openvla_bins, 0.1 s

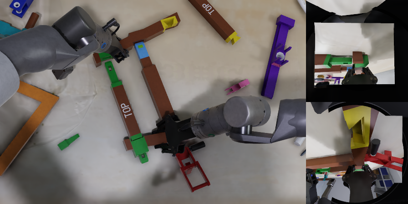R 12 89 849, -64 28 72, 20 96 -20, 26. L -79 -137 884, 25 -4 97, -52 -85 10, 26. Camera 848, 18 -23 -96

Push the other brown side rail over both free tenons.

128 128 128 128 128 128 50 129 130 128 128 128 128 73
